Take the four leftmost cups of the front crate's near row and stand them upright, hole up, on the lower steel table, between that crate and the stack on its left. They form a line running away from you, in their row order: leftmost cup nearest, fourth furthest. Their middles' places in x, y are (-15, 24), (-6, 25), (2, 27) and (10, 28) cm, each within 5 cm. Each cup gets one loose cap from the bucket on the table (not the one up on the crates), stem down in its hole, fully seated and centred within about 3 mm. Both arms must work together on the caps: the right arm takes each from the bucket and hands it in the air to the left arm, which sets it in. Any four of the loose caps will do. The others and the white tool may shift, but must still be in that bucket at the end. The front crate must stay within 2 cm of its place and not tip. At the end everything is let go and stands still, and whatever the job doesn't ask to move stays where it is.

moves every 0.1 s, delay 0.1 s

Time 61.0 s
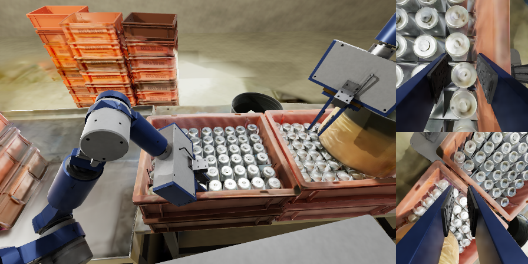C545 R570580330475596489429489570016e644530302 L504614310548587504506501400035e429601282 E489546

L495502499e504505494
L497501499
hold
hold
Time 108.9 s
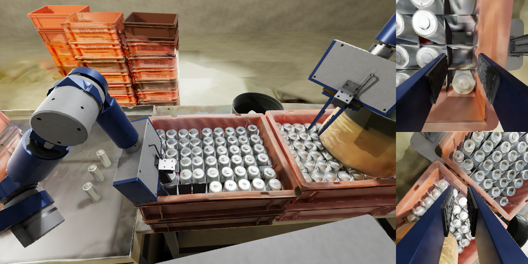C545 R570580330475596489429489570016e644530302 L479613308524597502506500400038e414587292 E488546

hold
L500500499500500500495
L500501498500500500495
L500502499500500500495
L500503500e508509495
L500504500e510511494
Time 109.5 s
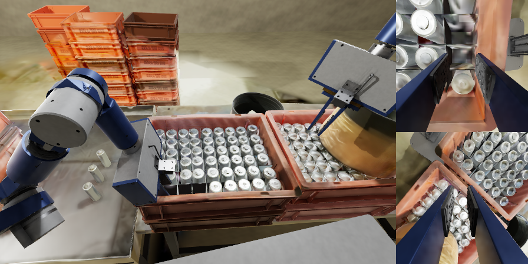C545 R570580330475596489429489570016e644530302 L479613308523597502506500400032e414588292 E488546

L501505499
L501504499
L500503500
hold
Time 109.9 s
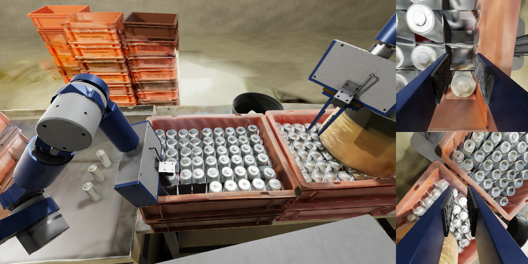C545 R570580330475596489429489570016e644530302 L479615308523597502507500400032e416591290 E488546

Le505504497
Le505504498
hold
hold
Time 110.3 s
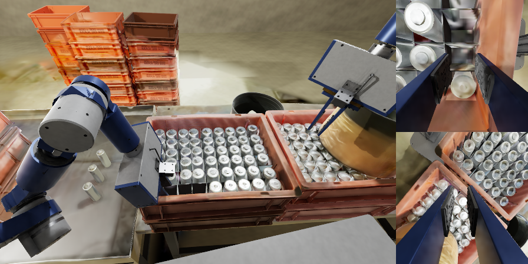C545 R570580330475596489429489570016e644530302 L479616308523597502507500400032e417592289 E488546

hold
L498500499500500500507
L496501498500500500507
L496501498
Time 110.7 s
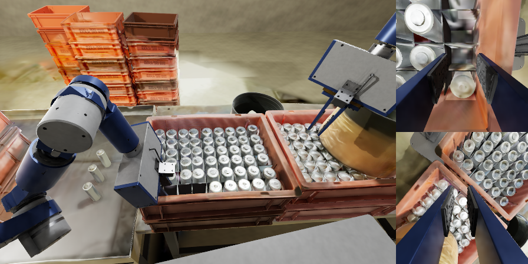C545 R570580330475596489429489570016e644530302 L479615308524597502506501400037e417592289 E488546

L496501499
L496501499e506507496
L496500499e507507495
L497500499
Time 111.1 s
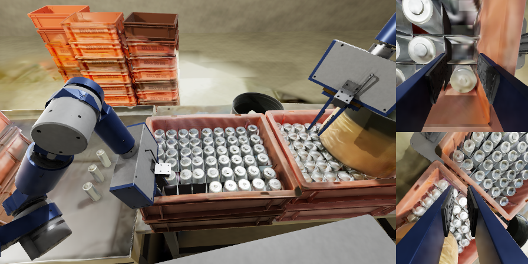C545 R570580330475596489429489570016e644530302 L476616307523597503507501400038e417594288 E488546

L496500500
L495500499
L495500499
L496501499e504505497
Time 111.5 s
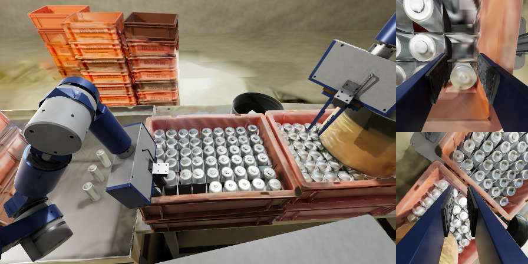C545 R570580330475596489429489570016e644530302 L475615307524597503507501400038e417595288 E488546

L496501499e505506496
L496500499
L496500499
L497500500
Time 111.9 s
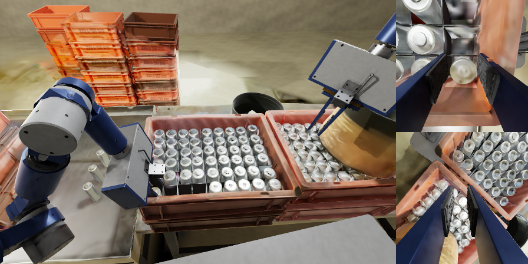C545 R570580330475596489429489570016e644530302 L473616307524597503507501400038e417597287 E488546

L499500500
hold
hold
L500500499500500500495
L500500499500500500495
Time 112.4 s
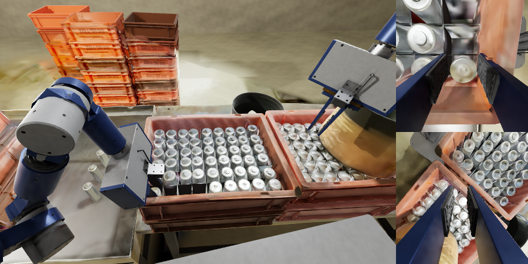C545 R570580330475596489429489570016e644530302 L473616307524597502507501400037e417597287 E488546

L500500500500500500489
L500500500500500500489
L500500500500500500489
L500500500500500500495
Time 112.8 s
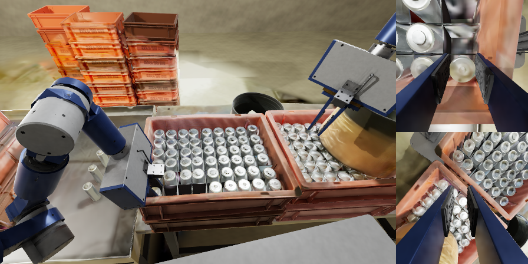C545 R570580330475596489429489570016e644530302 L473616307524597502507501400031e417597287 E488546

L500500500500500500495
L500500500500500500495
L500500500500500500505
hold
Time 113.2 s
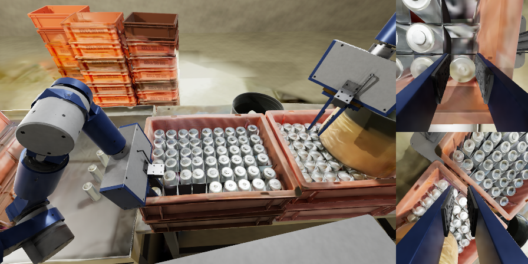C545 R570580330475596489429489570016e644530302 L473616307524597502507501400031e417596287 E488546

hold
L500494500
L500488500
L500486500
L500485500
L500485500
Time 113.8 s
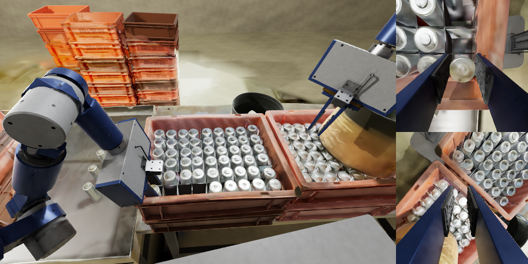C545 R570580330475596489429489570016e644530302 L473611307524597502506501400031e419594288 E488546

L500486500
L500485501e497485507
L500485501e495484508
L500491501
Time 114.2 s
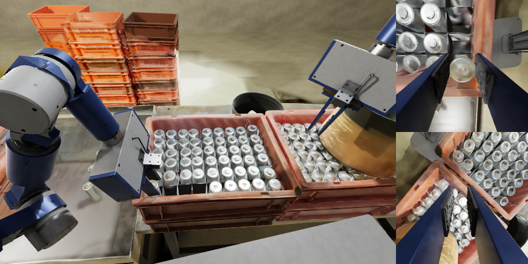C545 R570580330475596489429489570016e644530302 L473605307524597502506501400031e420589290 E488546

L500491500
L500487500
L500485500
L500486500e495484507
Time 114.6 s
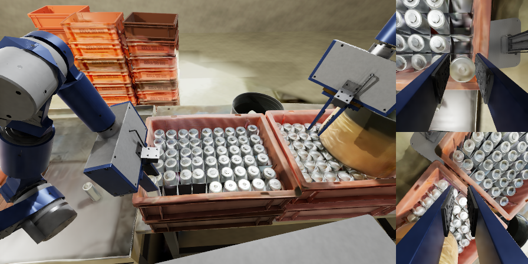C545 R570580330475596489429489570016e644530302 L473601307524597502506501400031e420585292 E488546

L500486500e493483507
L499485501
L500485500
L501485500
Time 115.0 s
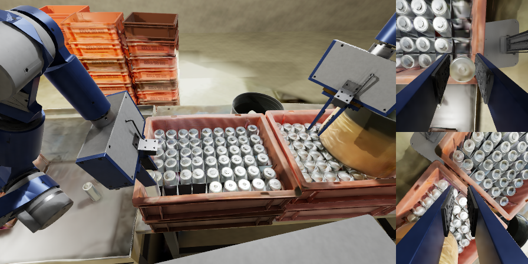C545 R570580330475596489429489570016e644530302 L473595307524597502506501400031e419579294 E488546

L501491500
L500491500
L499487500e498487503
L500485500e498485504
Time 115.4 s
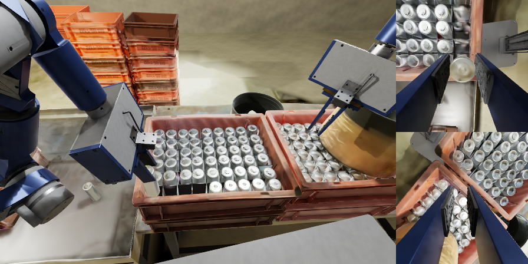C545 R570580330475596489429489570016e644530302 L473590307524597502506501400031e420575295 E488546

L500485501
L500486500
L500486500
L500485500
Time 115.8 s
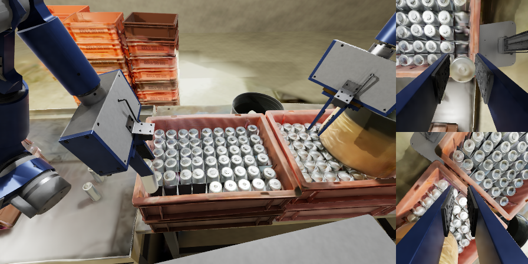C545 R570580330475596489429489570016e644530302 L473584307524597502506501400031e421569296 E488546

L500485500
L500490500
L501497500
hold
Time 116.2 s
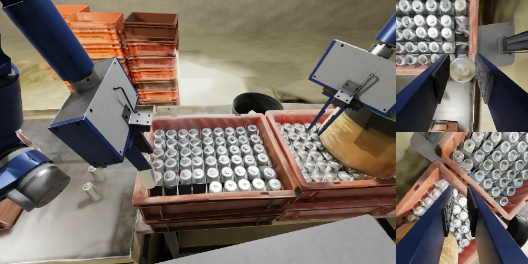C545 R570580330475596489429489570016e644530302 L473579307524597502506501400031e421565297 E488546

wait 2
L492499502498499498500e492503501
L474499508495495492500e472512501
L453498513494490486500e452522499
L441498513495487483500e442525495
